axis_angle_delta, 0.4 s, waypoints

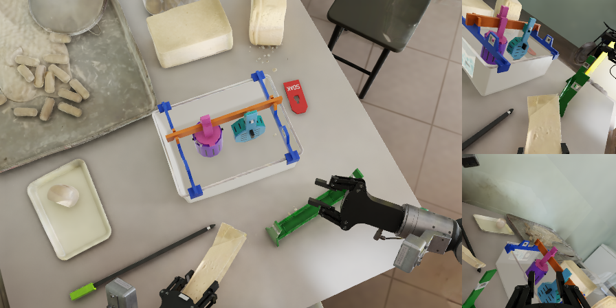R 304 -186 206, 67 74 -2, 62 -54 57, 29. L 252 60 74, 42 -80 -43, -67 -59 44, 52. Camera 181 27 968, 30 -12 -94, -38 -93 0

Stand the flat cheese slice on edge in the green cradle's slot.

right position: -0.3 4.0 0.2; rotation: -0.76 -0.10 0.64 18.3; gripper: 3.0
left position: 0.2 -1.1 0.8; rotation: -0.60 0.71 0.36 12.2; gripper: 4.7
